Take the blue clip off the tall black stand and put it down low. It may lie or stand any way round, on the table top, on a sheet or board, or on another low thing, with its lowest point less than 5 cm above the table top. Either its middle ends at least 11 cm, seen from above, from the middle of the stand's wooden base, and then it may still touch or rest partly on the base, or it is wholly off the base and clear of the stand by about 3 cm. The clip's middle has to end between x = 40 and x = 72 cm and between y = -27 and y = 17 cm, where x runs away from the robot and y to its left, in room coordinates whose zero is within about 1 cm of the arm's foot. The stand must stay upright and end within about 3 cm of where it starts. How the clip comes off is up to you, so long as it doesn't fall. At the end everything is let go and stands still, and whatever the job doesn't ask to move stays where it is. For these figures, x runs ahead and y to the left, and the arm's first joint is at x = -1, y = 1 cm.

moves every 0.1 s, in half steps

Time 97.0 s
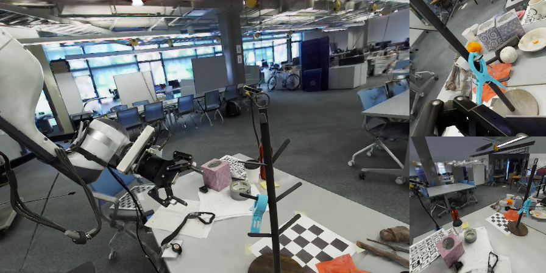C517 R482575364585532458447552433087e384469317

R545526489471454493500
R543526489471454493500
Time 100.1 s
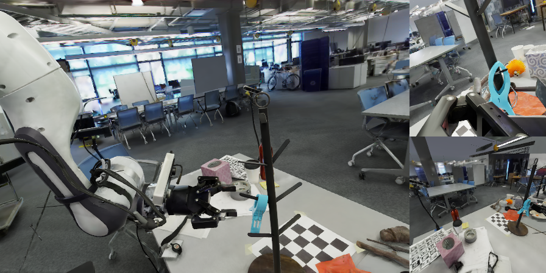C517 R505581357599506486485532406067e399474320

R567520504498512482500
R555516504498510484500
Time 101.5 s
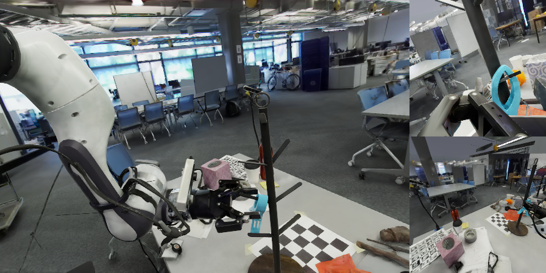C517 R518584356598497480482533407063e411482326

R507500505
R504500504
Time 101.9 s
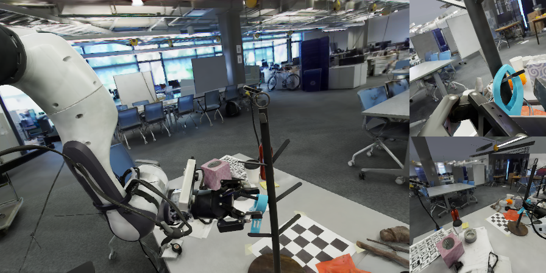C517 R519584357598496480482533407063e412483326

hold
R496496502
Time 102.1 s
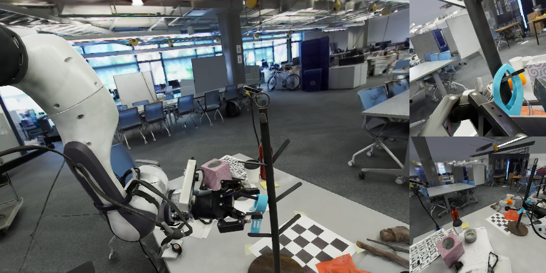C517 R519585357598496480482533407063e412483326

R496496502
R496496502
R496496502
R496496500
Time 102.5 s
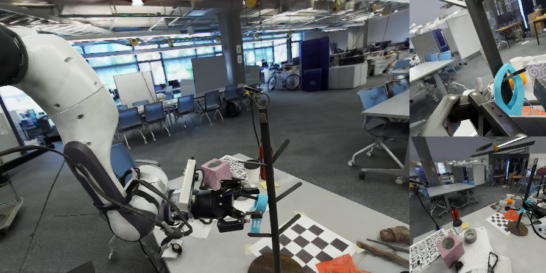C517 R519584357598496480482533407063e412483327

R498498500
R498498498
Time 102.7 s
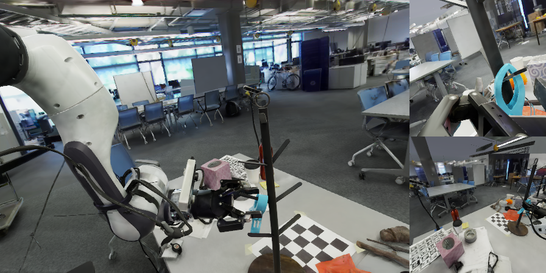C517 R519584357598496480482533407063e412483327

R498498498
R498498498
R498498498500500500460
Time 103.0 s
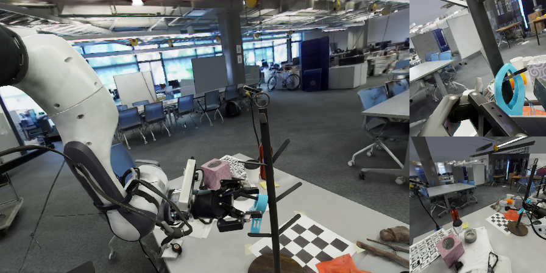C517 R519584357598496480482533407062e412483327

R498498496500500500460
R498498496500500500460
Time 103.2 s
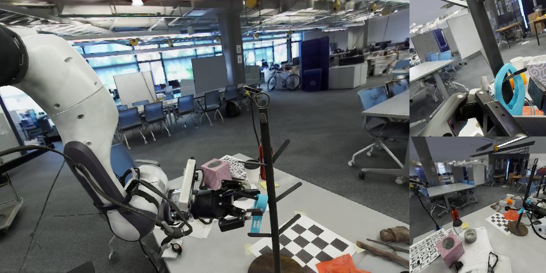C517 R519584357598496480482532407047e412483327

R498498496500500500460
R498498496500500500460
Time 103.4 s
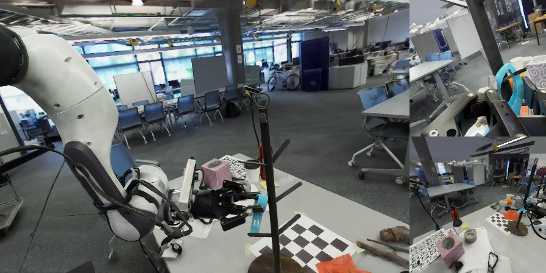C517 R519584357598496480482532407033e412483327

R498498498500500500467
R498498498500500500467
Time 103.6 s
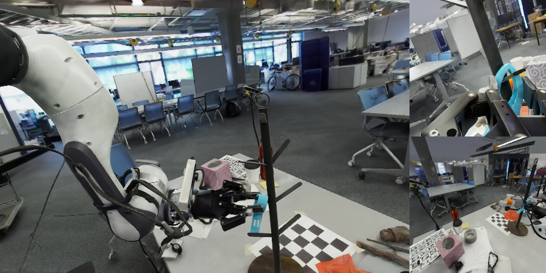C517 R519584357598496480482532407033e412483327

R498498498500500500467
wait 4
R498490496
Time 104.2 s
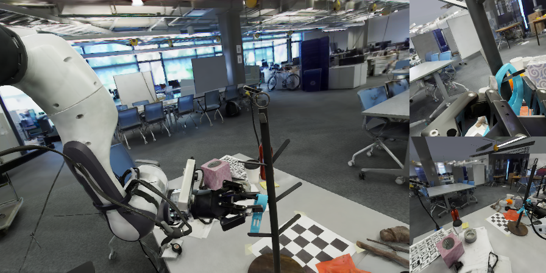C517 R519584357598496480482532407033e412483326

R497482492
R489476491
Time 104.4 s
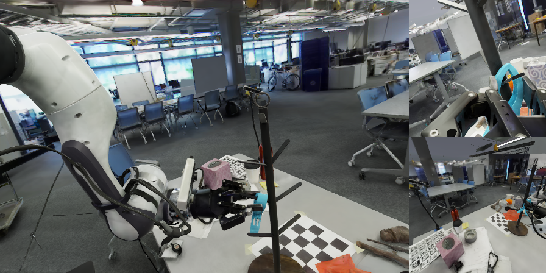C517 R518583357598495480483532407033e411482326

R479474490
R465474492
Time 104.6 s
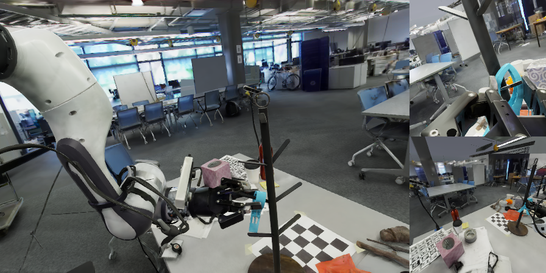C517 R517581356598495480483532407033e409481325

R453472495
R443470499
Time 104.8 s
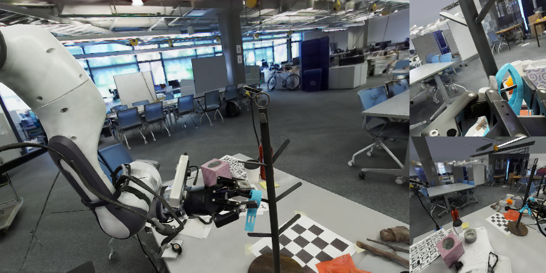C517 R514579356598495480483533407033e407479324

R436466500
R432460500
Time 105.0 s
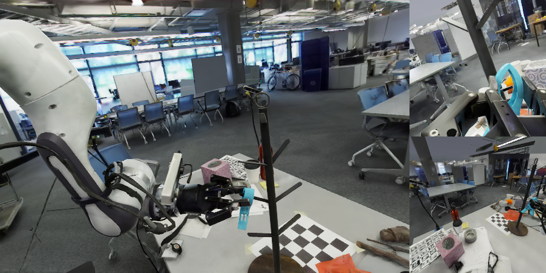C517 R510577356598496480482533407033e403477323

R429456498
R431450496
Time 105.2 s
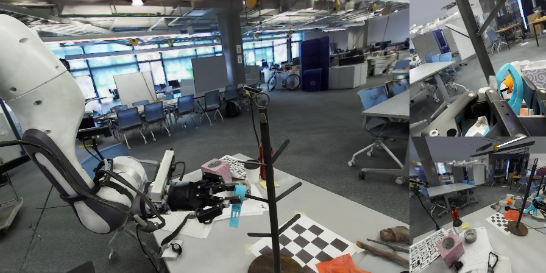C517 R505574356598496480482532407033e399474321

R433444494
R453456495
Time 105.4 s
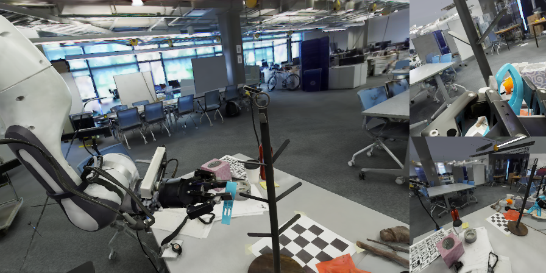C517 R501572356598495480482532407033e395473320

R471472497
R488488499
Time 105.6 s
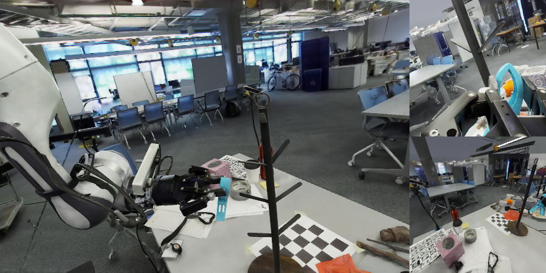C517 R498568355598494480483532407033e391471318

hold
R502506504
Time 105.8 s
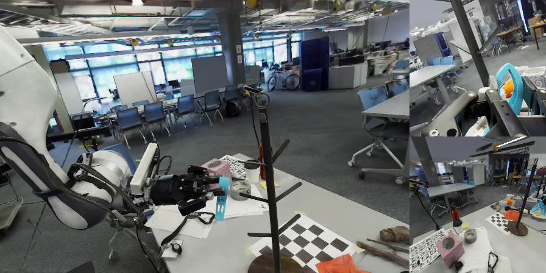C517 R497567355598494480483532407033e390470317

R503506506
R505506505
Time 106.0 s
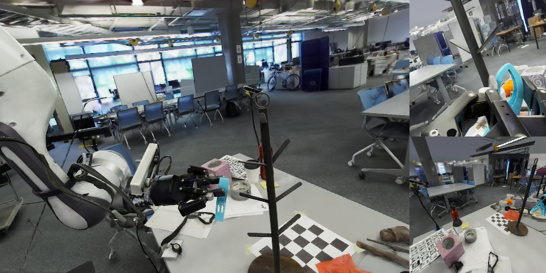C517 R497568355598495480483532407033e390470317

R505502505
R505500505
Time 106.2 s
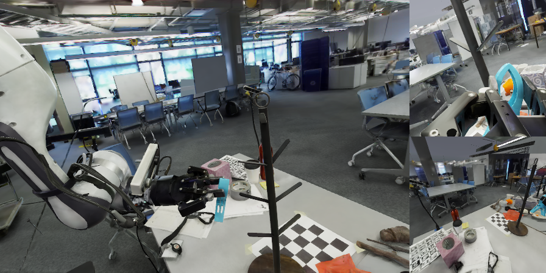C517 R497568355598495480483532407033e390470317

R504498504
R504498504
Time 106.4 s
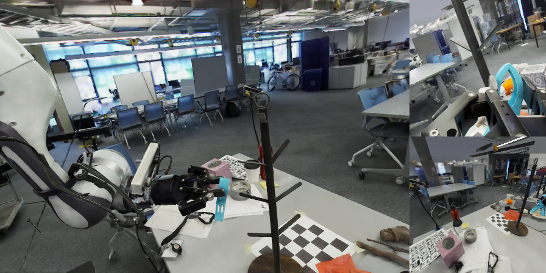C517 R497568355598496480483532407033e390470317

hold
hold
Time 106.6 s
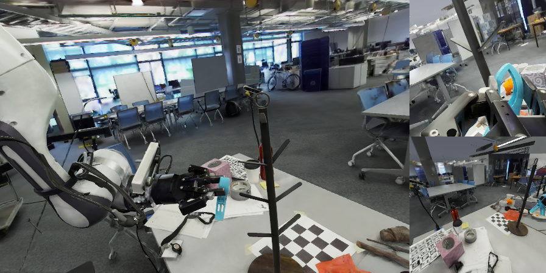C517 R498568356598496480483533407033e390470317

hold
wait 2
R486518504502500516490
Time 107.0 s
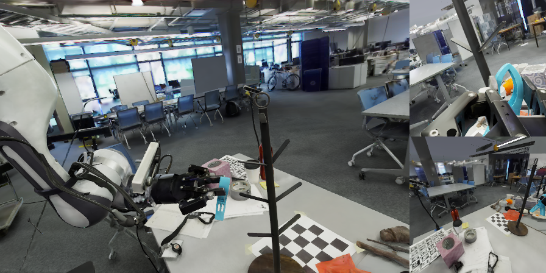C517 R497569356598497480482532407033e390470317

R473534509504500532490
R464548516505500544490
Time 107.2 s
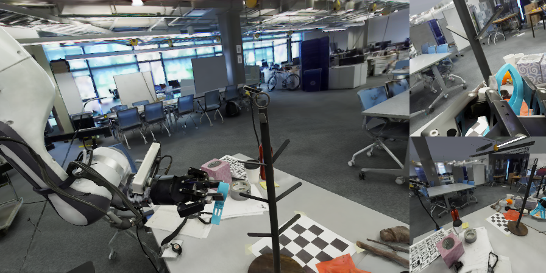C517 R496573357598506480479532408033e389470316

R458548519505500546490
R460558519506500548490
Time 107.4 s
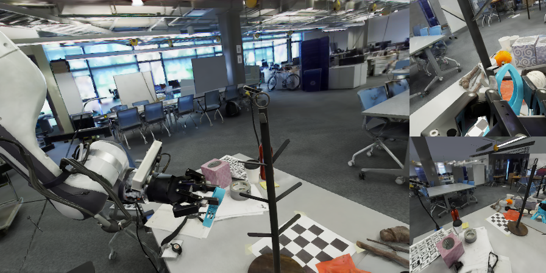C517 R492577359596519480475530408033e386469314

R462570519506500548490
R468582516504500548490
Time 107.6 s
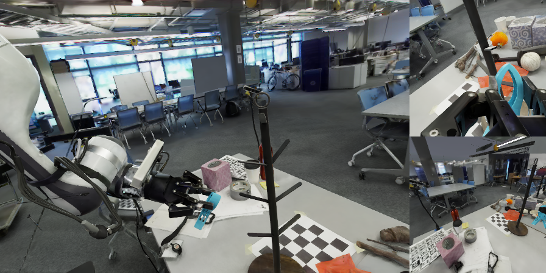C517 R489582361593532481471529409033e384468313

R475590513503500546490
R487572506502502534490
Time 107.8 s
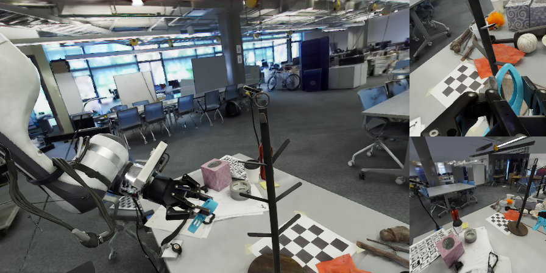C517 R486587362590540482469527409033e384468313

R493580505502502534490
R493594507502502536490
